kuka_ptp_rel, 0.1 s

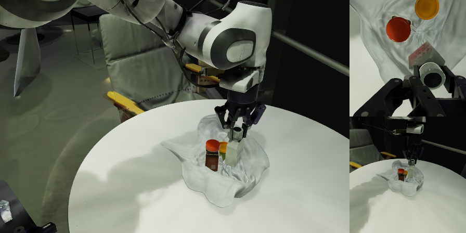R joints 20 42 -27 -87 20 124 108, 710 -12 176, 1 0 -100, 87 -50 1, 32. Camera 134 -377 648, 58 62 -53, 73 -68 0

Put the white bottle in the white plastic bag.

GRIP(0.0)
